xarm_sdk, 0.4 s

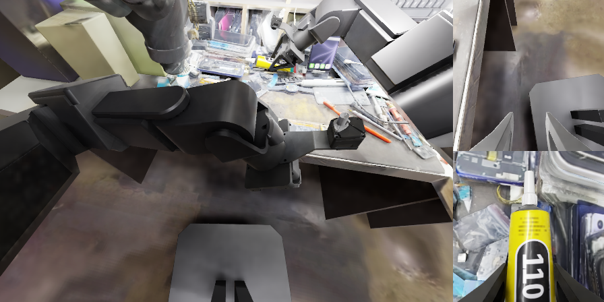R 735 -126 38, 27 54 -80, 96 -16 22, 41. L 319 -91 71, -9 -67 -74, -99 15 -1, 29. Base. Camera 219 25 324, 51 0 -86, 2 -100 0
right.set_servo_cartesian([734.6, -125.7, 38.4, 164.7, -34.1, 89.0])
right.set_gripper_position(351)
left.set_servo_cartesian([318.9, -90.5, 70.5, -179.1, -42.2, -99.3])
left.set_gripper_position(246)
base.move(0.0, 0.0, 0.0)

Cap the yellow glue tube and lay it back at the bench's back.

right.set_servo_cartesian([737.2, -124.7, 26.8, 165.1, -34.6, 88.7])
right.set_gripper_position(0)
left.set_servo_cartesian([319.1, -90.8, 70.6, -179.1, -42.2, -99.4])
left.set_gripper_position(251)
